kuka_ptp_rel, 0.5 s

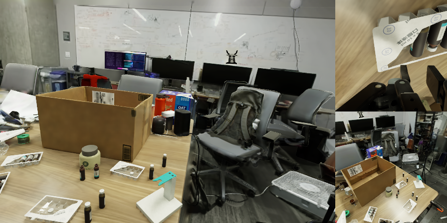R joints 119 54 -50 -147 15 176 119, 343 301 61, 56 -25 -79, 72 62 31, 22. Camera 27 -302 449, 95 17 -27, 20 -97 9

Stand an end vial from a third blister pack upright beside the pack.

PTP_REL {A1 0.73, A2 1.15, A3 0.35, A4 0.49, A5 0.42, A6 0.04, A7 0.88}
GRIP(22.6)
